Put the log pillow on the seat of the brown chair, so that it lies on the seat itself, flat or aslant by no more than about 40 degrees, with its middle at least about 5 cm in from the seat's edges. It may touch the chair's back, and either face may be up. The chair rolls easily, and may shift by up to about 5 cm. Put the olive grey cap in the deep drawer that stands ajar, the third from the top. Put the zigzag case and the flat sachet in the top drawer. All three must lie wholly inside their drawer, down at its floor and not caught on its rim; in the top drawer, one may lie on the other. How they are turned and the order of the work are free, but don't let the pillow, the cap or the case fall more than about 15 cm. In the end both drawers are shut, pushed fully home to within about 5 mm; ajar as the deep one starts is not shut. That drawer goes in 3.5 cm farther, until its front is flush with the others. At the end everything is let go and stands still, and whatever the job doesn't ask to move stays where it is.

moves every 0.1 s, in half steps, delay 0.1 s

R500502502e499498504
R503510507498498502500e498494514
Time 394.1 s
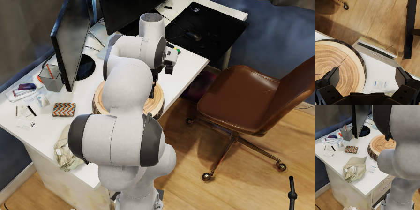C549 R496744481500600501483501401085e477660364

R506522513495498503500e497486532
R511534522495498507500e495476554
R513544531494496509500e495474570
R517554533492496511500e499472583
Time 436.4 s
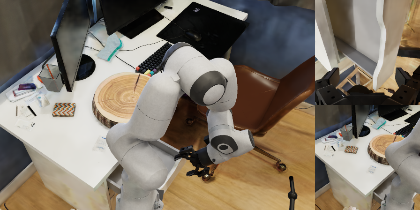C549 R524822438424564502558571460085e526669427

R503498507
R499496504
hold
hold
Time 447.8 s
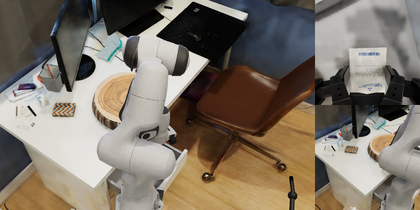C549 R495853464490598484553492416054e500687464

R500516500
R500518498
R500518498
R502518498
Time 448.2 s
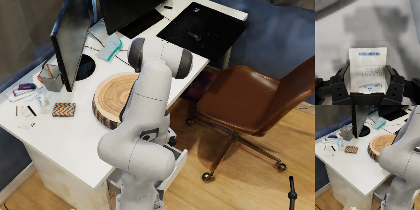C549 R495856464490598484553492416054e502690466

R502514498
R500508500
R500504498
hold
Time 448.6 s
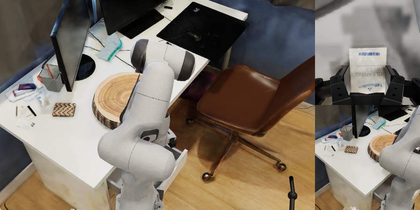C549 R495858464490598484553492416054e505693467

hold
hold
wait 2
R502502500500502500516
R502502500500502500516
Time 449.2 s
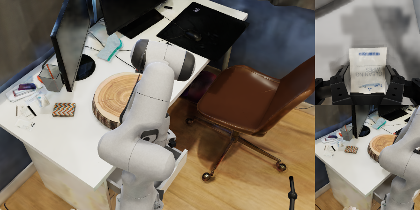C549 R495858463490598484553492416054e505693467

R500502502500500500516
R500500500500500500511
R500488500
R500476500
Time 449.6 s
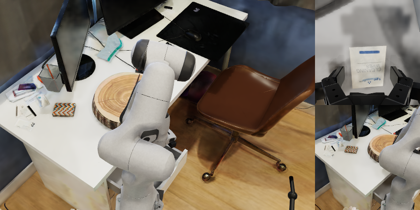C549 R495858463490598484553492416069e503690465

R507432507500500500516
R512398514500500500516
R513376518500500500514
R510382514498500502505
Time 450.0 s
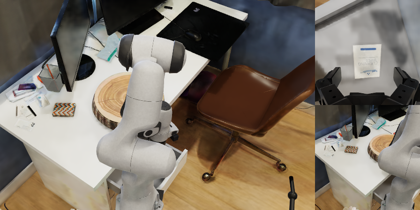C549 R497840467490598486553493416085e492676454

R519394507
R522392512
R511432506
R501478496
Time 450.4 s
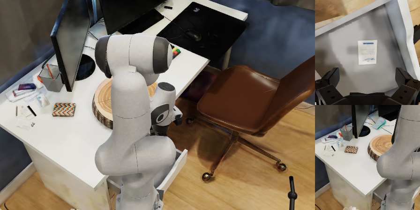C549 R500822470489598485553493415085e483660436

R501512494
R502508500
R497496504
R498496500
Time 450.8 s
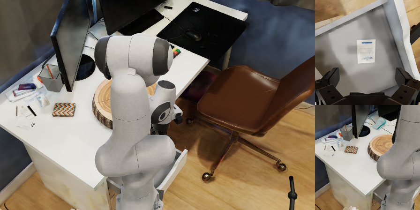C549 R500821469490598484553492416085e483659433

hold
hold
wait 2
R462470498499506504500
R422442495501512508500
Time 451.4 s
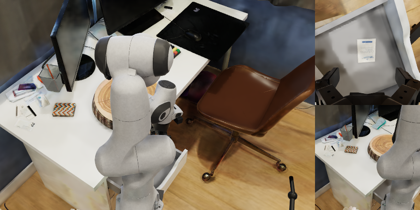C549 R500821469489598484552492415085e484658430

R393422497500514510500
R401428496500516510500
R424452508499514508500
R430468519499512506500
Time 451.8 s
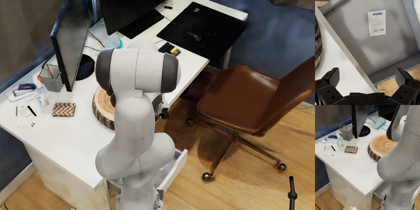C549 R479805469479597486543496410085e487652410

R434480522499512506500
R457486517499508504500
R458492523499510506500
R452498533499512508500
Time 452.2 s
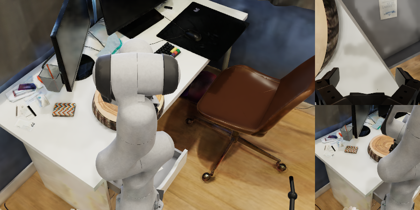C549 R469802473475596487537497407085e486652408

R434500546501512508500
R456502533499508504500
R465504531499508504500
R457504538499512508500
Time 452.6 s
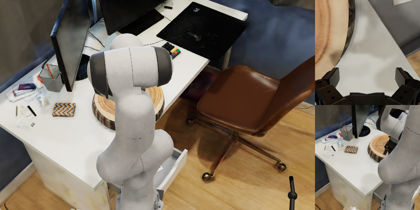C549 R459802480470595489530498404085e481653415

R439506551501512508500
R456508535499508504500
R464506533499508504500
R459504538499512508500
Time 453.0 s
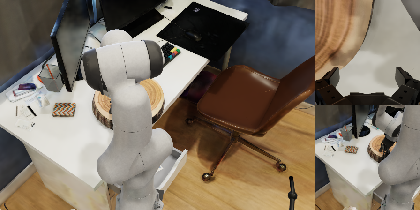C549 R449803488465593491524499403085e476655421

R441508551501512508500
R456510535499508504500
R460508532499508504500
R457502540501512508500
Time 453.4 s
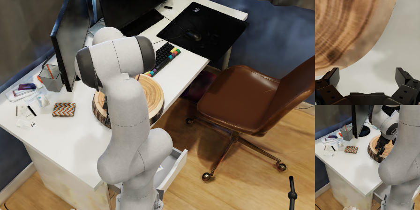C549 R440803495460591493517500401085e471657427

R441506549500512510500
R460512534499508504500
R462508532499508504500
R455504539499512506500
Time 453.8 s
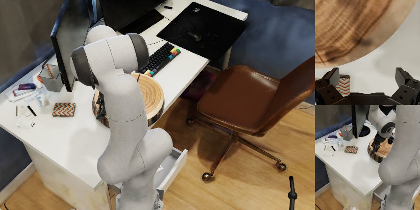C549 R431804504455589496509500400085e466661433

R439506549501512508500
R458512534499508506500
R462514532499508504500
R458514536499508504500
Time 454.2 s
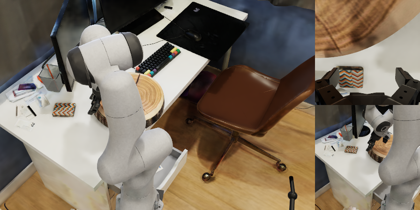C549 R421805511451587499503500400085e462664437

R446518542499508504500
R452526535
R463526526
R468522521
